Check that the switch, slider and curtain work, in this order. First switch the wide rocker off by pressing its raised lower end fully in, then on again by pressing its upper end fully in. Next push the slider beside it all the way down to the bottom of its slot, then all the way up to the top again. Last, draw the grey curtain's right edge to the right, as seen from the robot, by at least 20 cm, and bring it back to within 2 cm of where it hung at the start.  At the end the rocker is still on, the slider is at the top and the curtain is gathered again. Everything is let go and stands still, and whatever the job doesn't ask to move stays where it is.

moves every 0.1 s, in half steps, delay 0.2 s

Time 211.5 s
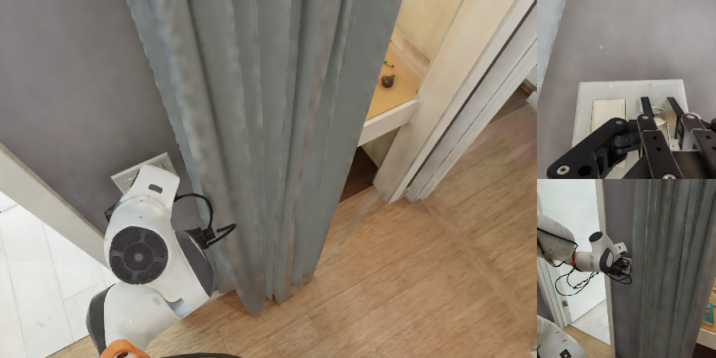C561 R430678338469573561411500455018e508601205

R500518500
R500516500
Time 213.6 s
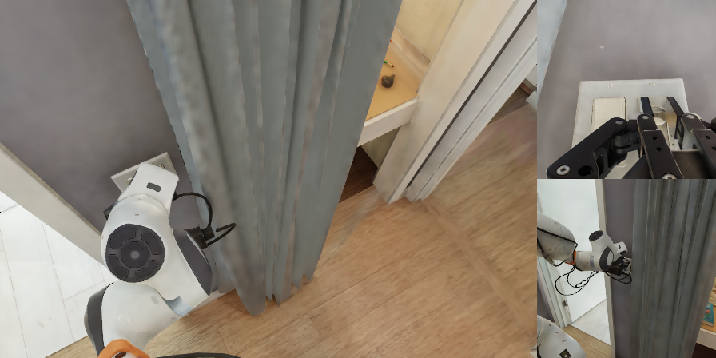C561 R430677338470573561410501456019e508601205

R500456500
R500458500
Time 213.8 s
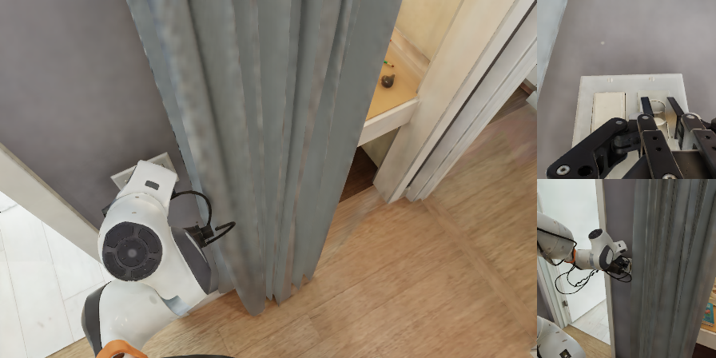C561 R430675338471573561410501456019e508601204

R500460500
R500460500
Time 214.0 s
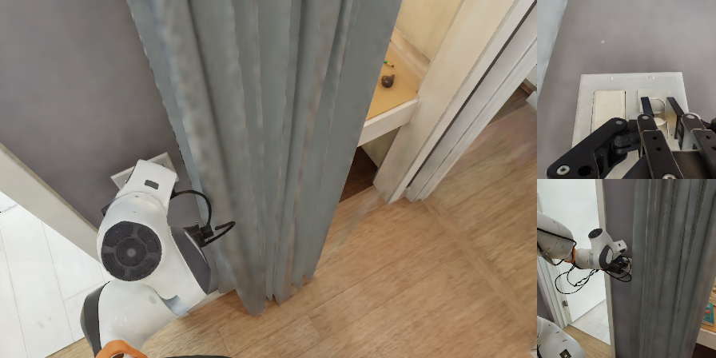C561 R430675338471573561410501456019e508601204

R500464500
R500474498
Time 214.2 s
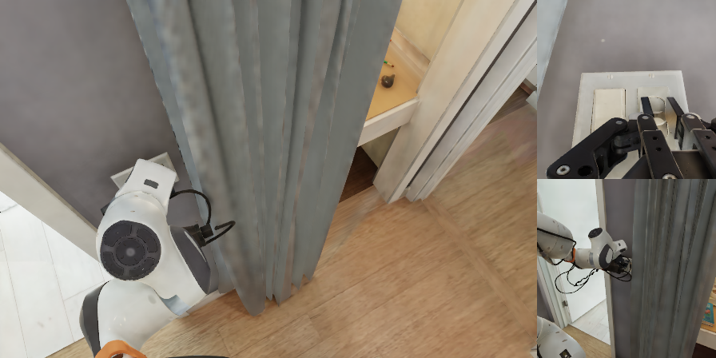C561 R430673338471574561410501456019e509602204

R500486498
R500492500
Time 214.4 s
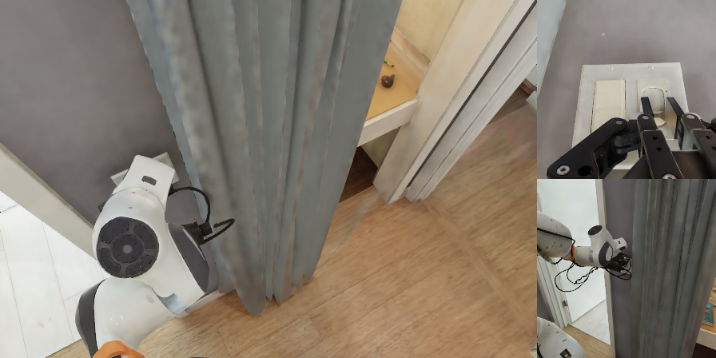C561 R430671338471574561410501456019e509602203

R500492500
R500492500
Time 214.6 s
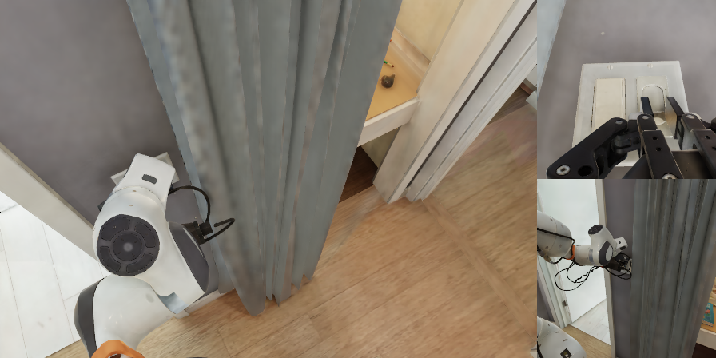C561 R430671337470574561410500456019e509602203

R500492500
R500492500
R500492500
R500492500
R500492500
R500492500
R500492500
R502496498502500500520
R502498498502500500520
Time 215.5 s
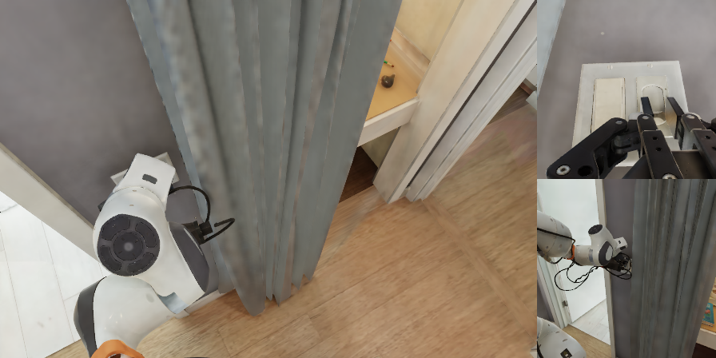C561 R430671337470574561410500456019e509602203

R509486482502500500520
R516482465500500500512
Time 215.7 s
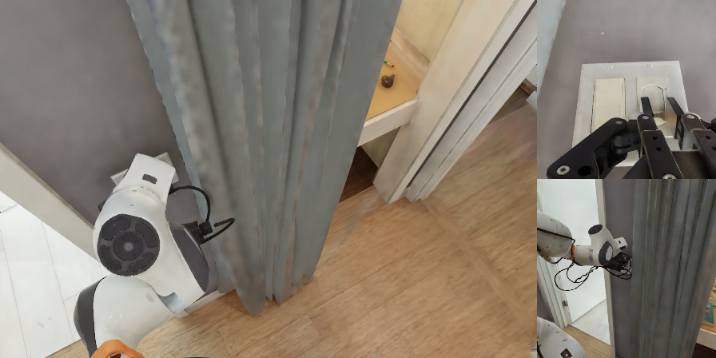C561 R430670338470573561410500456027e510602203

R525478443498498500525
R532476426498498498522
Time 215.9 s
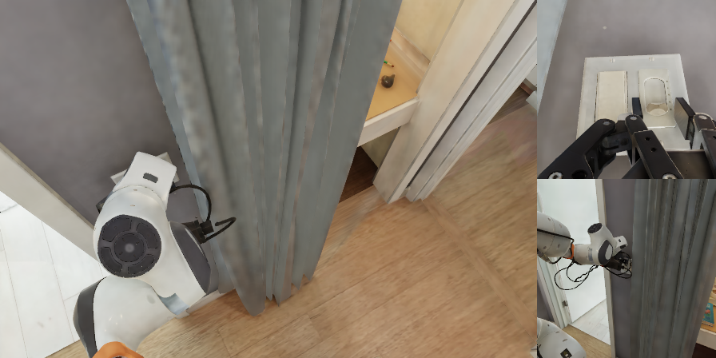C561 R431668337470573562410500456037e510602201

R530488429500498498522
R541482414500498498516
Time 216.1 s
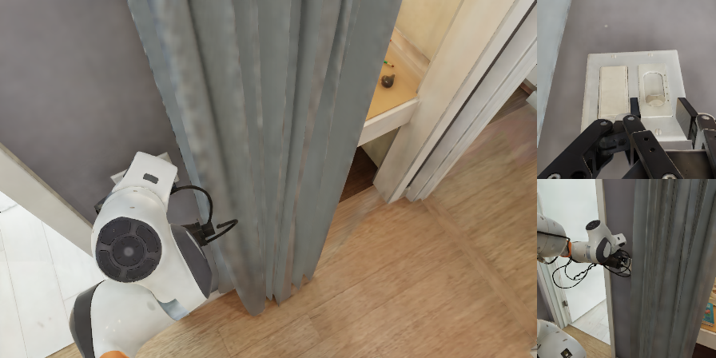C561 R432664335470573562410499457042e513603197

R547476400500498498507
R556464387
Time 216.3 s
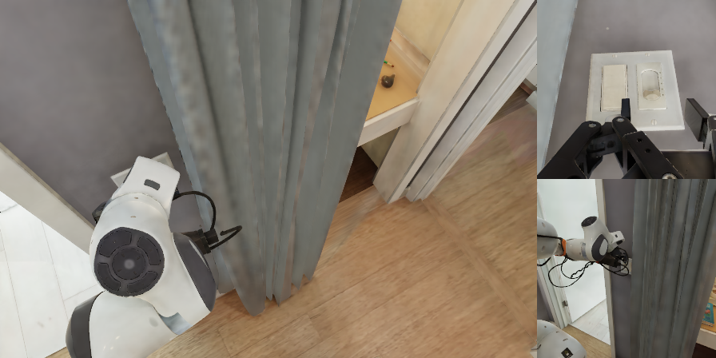C561 R435660329470573562410499457061e517606190

R562454379
R570450379
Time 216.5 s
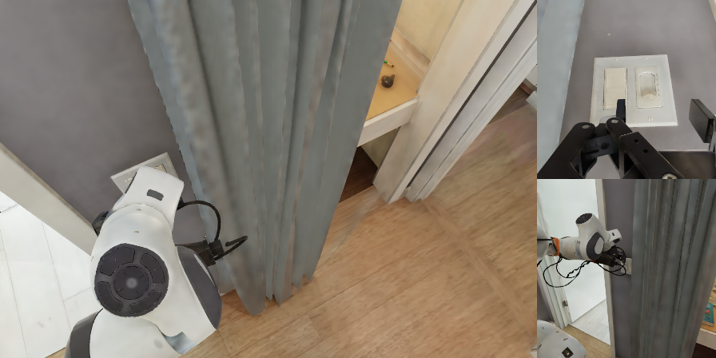C561 R439656322470573561410499457061e521610183

R578452384504498500500
R583464412
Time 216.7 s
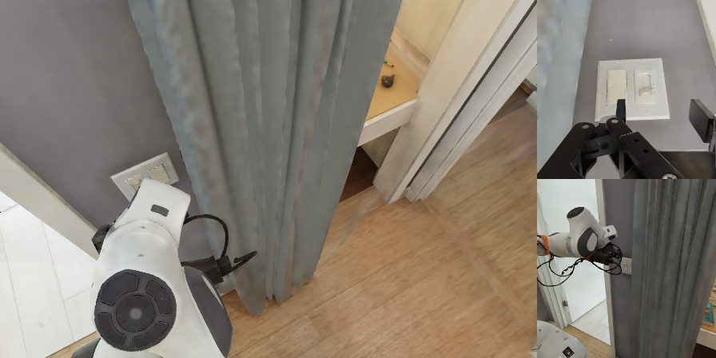C561 R443649313470573561410499457061e527616175

R585476436
R582488458504498500500
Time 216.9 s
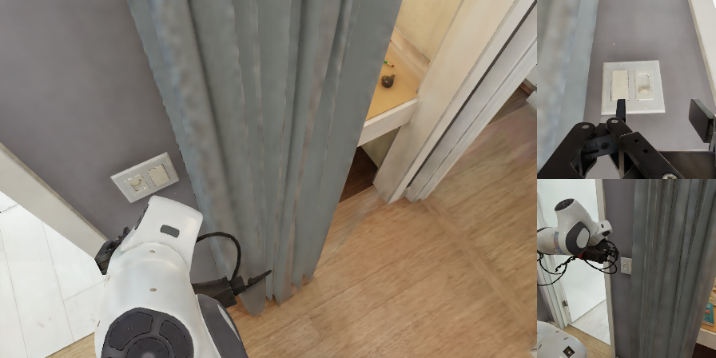C561 R450643305469572562410499456061e532623168

R583498486506500500500
R584504506508500498500
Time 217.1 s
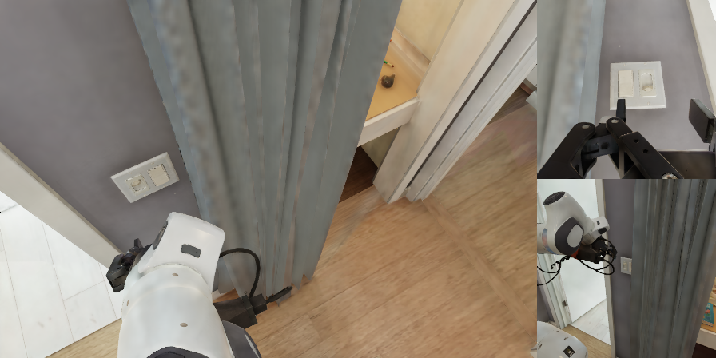C561 R456640300468571562410498456061e536629163

R587510521508500498500
R592514537510502497500
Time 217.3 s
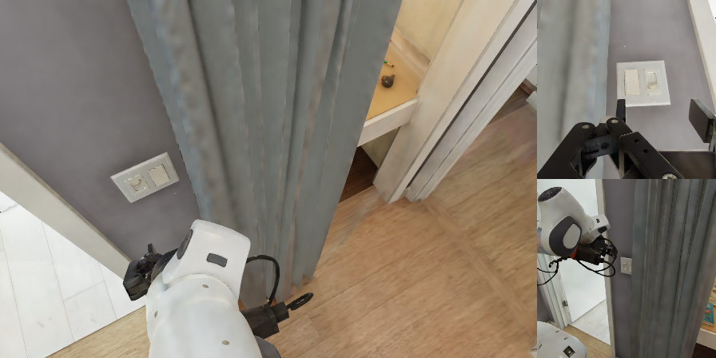C561 R462638299466570563411496455061e538634160

R596518549510504495500
R593520555510504495500
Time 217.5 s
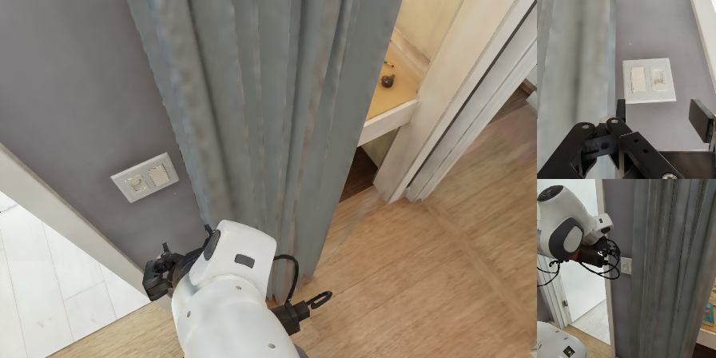C561 R468637300464568563411496454061e540636159

R591520561510506495500
R587518567512506495500
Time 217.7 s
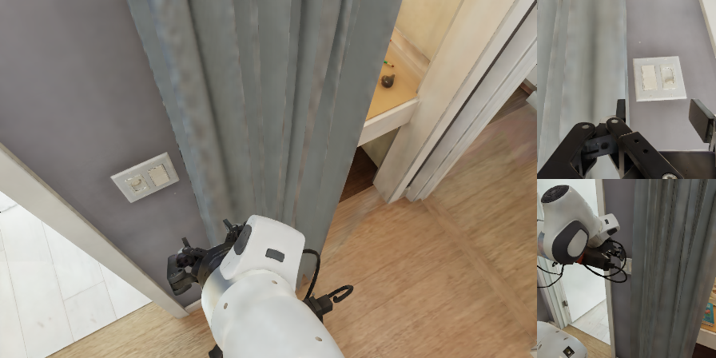C561 R476637302463567564411495454061e541638159

R585518568512506495500
R584518570512506495500
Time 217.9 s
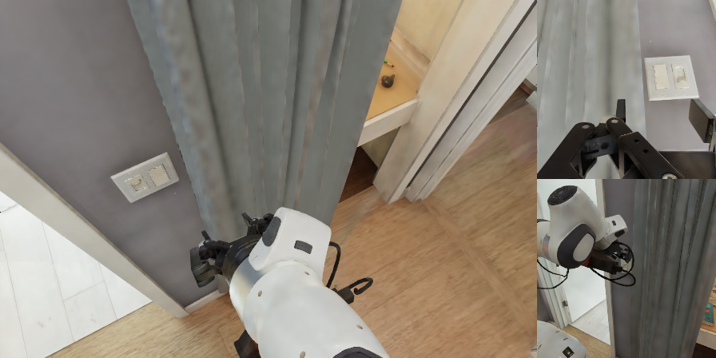C561 R482637306463566565411495454061e542638159

R584518574512504495500
R584516576510506493500
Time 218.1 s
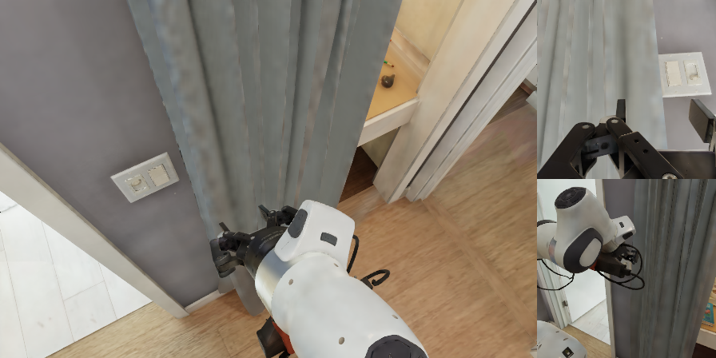C561 R488637309462564567411495454061e542639159

R586516579510506493500
R586512581510506493500
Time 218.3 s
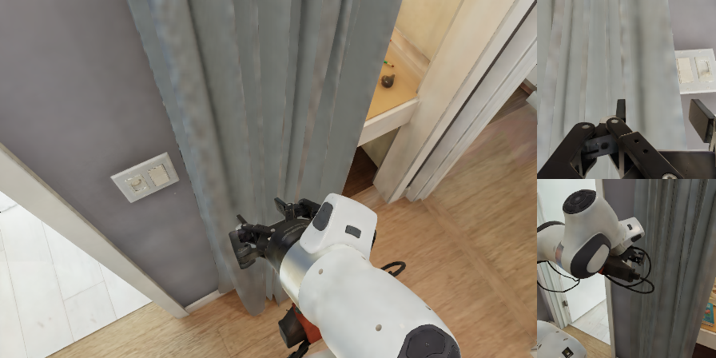C561 R495638312461562568412495454061e543639159

R588508581510506493500
R588506583510506493500
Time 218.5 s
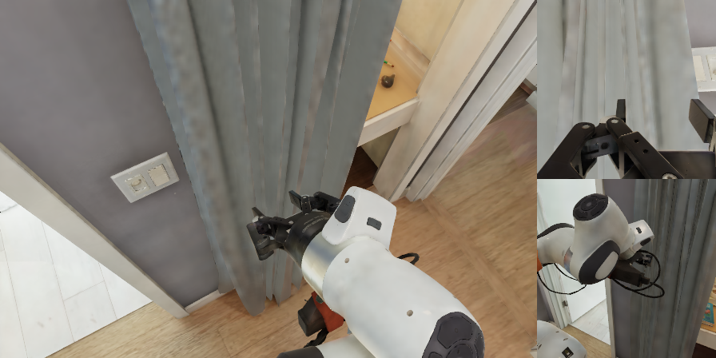C561 R500638316460561569412495454061e544638161

R588504583510506493500
R584502582510506493500
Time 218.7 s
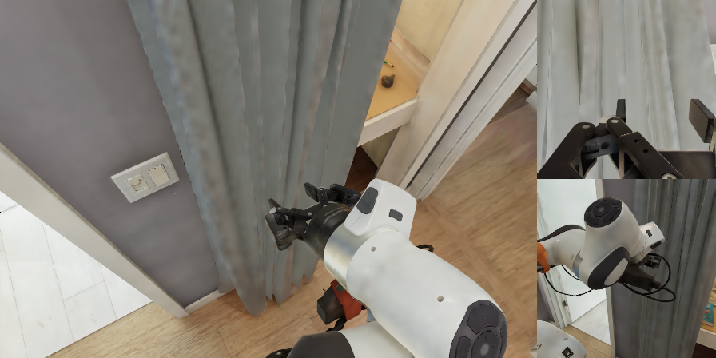C561 R507639320460559570411495454061e545637162

R580502584512504493500
R578502586514504495500
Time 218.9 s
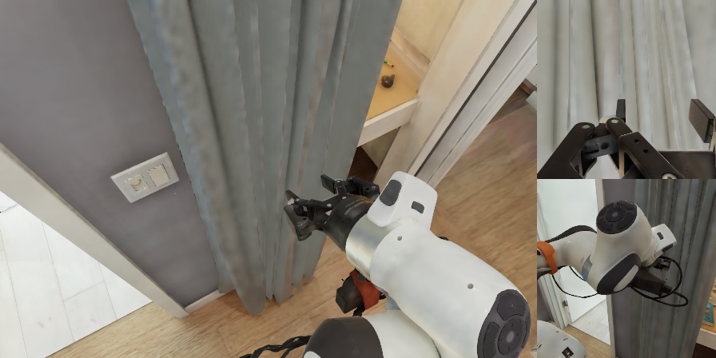C561 R514639324460557572411495455061e546636164

R578502586514504495500
R578500586514504495500
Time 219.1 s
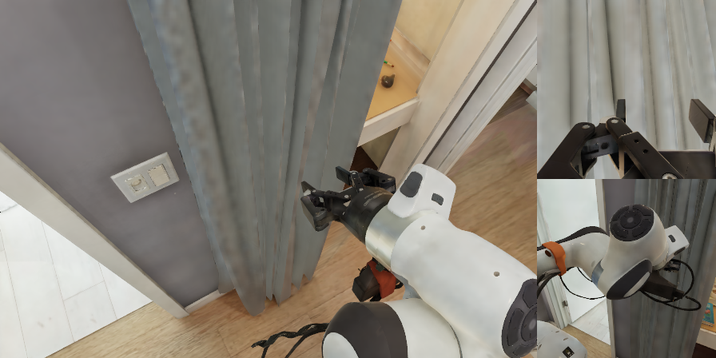C561 R520639328459554573411495455061e549635166

R580498584514504495500
R576496582512504493500
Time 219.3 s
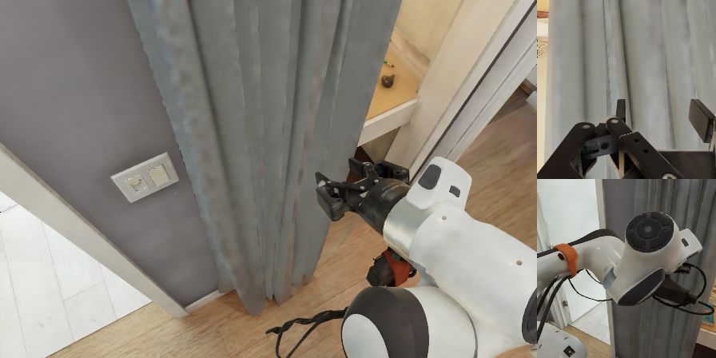C561 R526639333458551575411495454061e551634169

R572496578512504493500
R564496573512506493500
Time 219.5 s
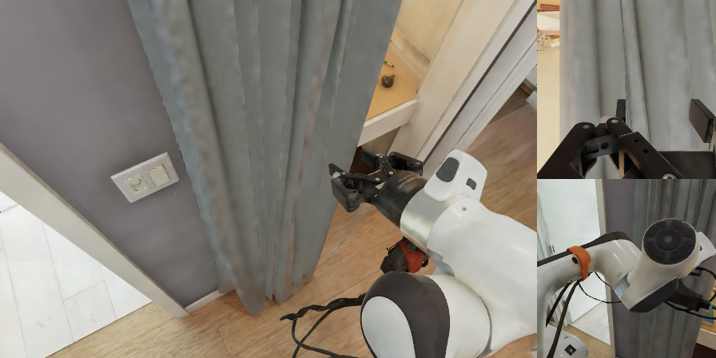C561 R532639337457549576411495454061e554634173

R555494567510506493500
R541494554509506490500
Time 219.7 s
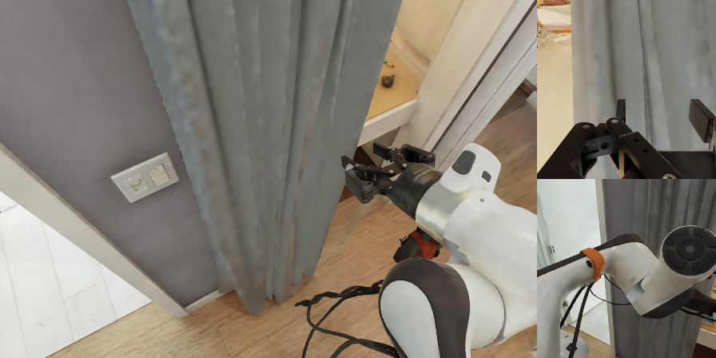C561 R537640341457546577411494454061e557634176

R534492548509506490500
R528492543509506488500
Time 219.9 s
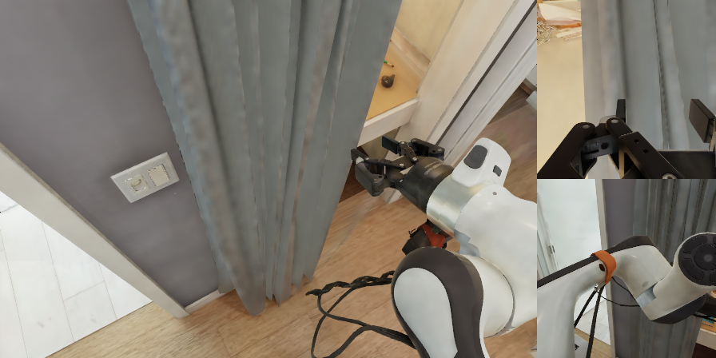C561 R540640344456545578412494454061e559634178

R526494539507506488500
R522494537507506488500
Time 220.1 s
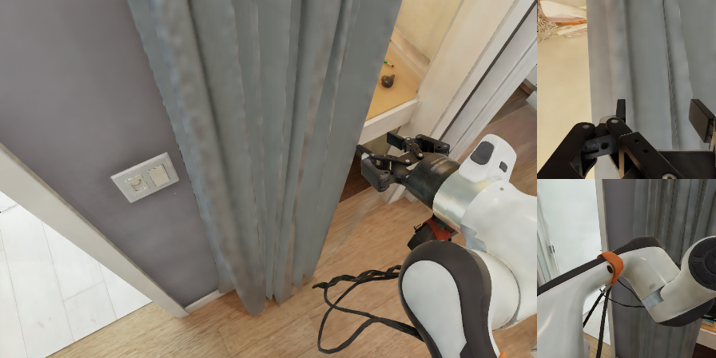C561 R542640345456543579411494454061e560634179

R522494537507506490500
R516494533507506488500
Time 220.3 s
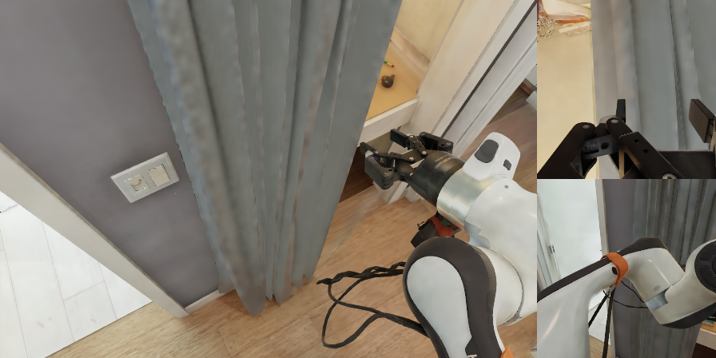C561 R544640346456543579412495454061e561635180

R516494533507506488500
R516492533507506488500
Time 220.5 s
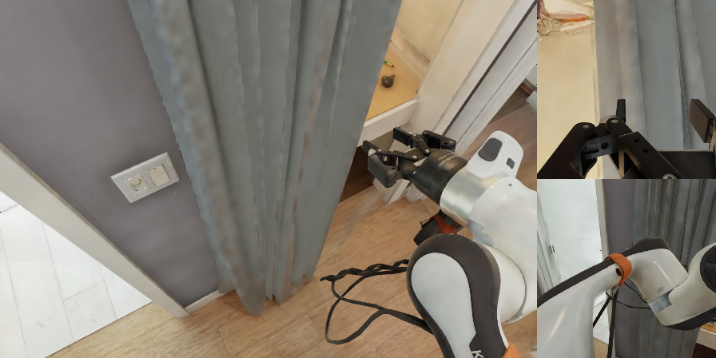C561 R545640347456542579412494454061e562635181

R514492533505506490500
R513492529505506490500
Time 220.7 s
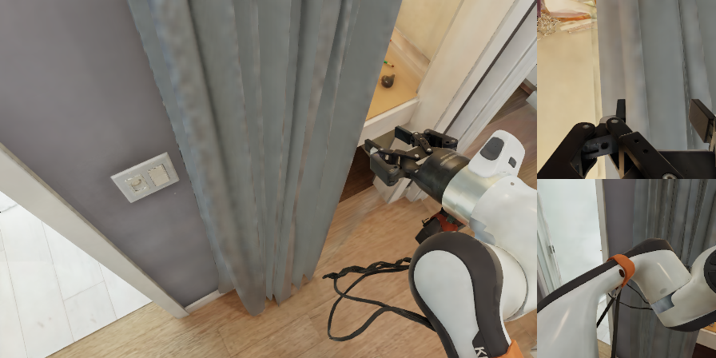C561 R546640348456542579412495454061e563635182

R509492526505506488500
R505492524505506488500
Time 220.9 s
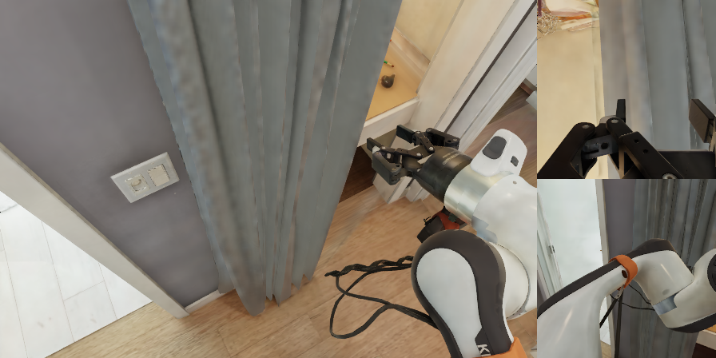C561 R547640348456541580412494454061e563635182

R505492522505506488500
R503494522503506488500
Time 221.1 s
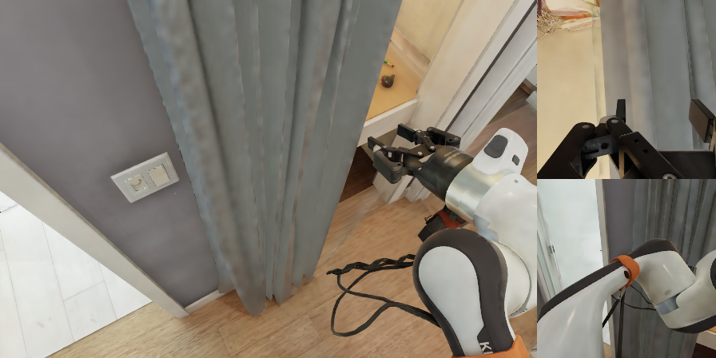C561 R547640349456541580412494454061e563635183

R503496520503506490500
R501496514500504492500
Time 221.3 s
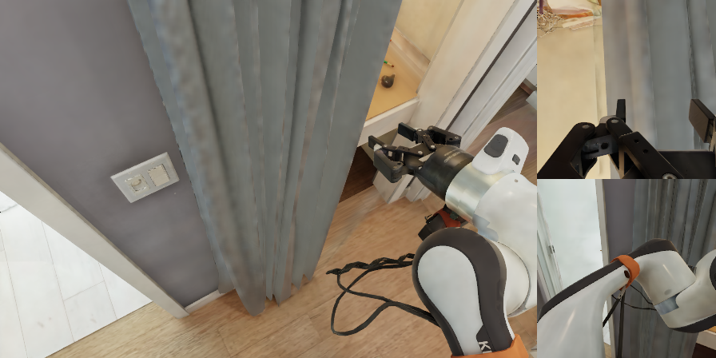C561 R547639350457541580411496454061e563635183

R502498508
R500496500
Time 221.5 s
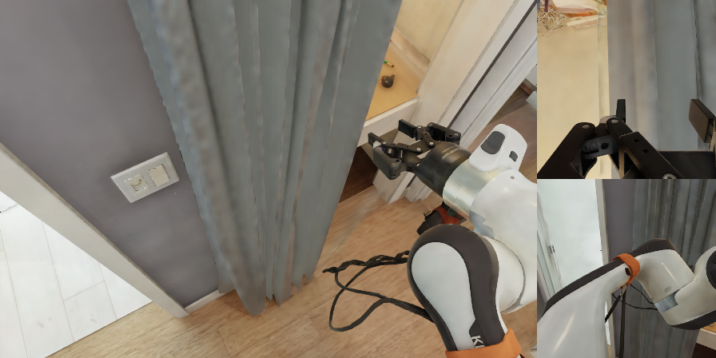C561 R547639351459542581411499455061e563633184

R500496496
R498496494
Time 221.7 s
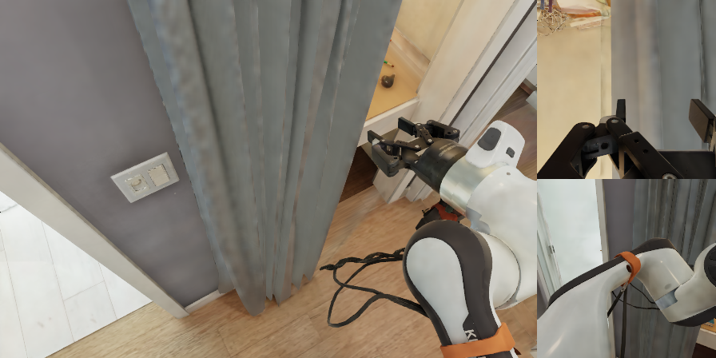C561 R547639352460543581410500456061e562632185

R500498494
R500500494
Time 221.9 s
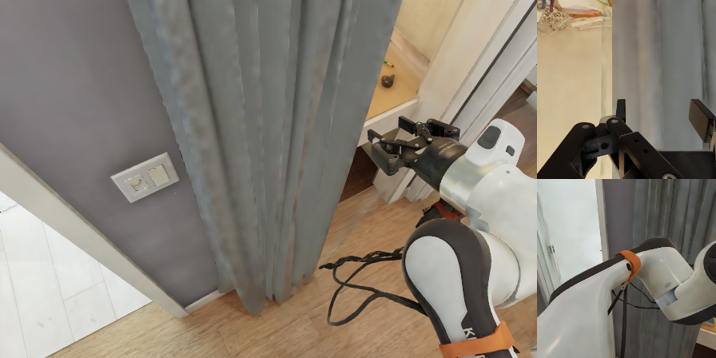C561 R547639352460543581410501456061e562632185

R498500494
R498500494
R498500494
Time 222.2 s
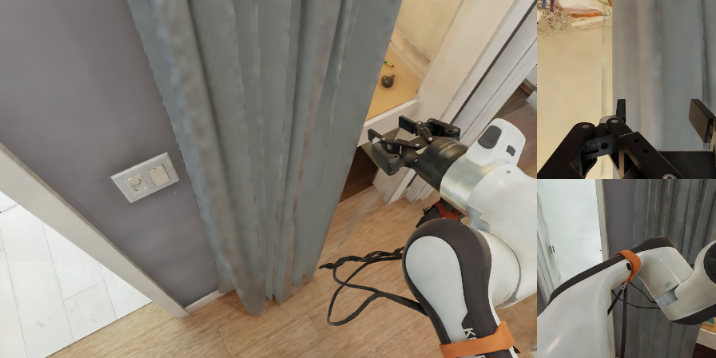C561 R547639352460542581410500456061e562632185

R498500494
R483512513
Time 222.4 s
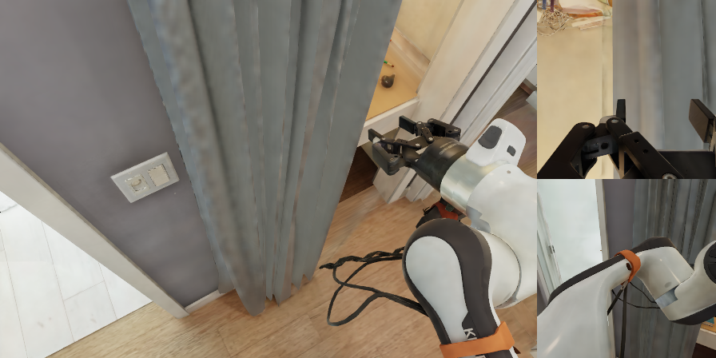C561 R548639352460542581410500456061e562632185

R468524532
R455536556
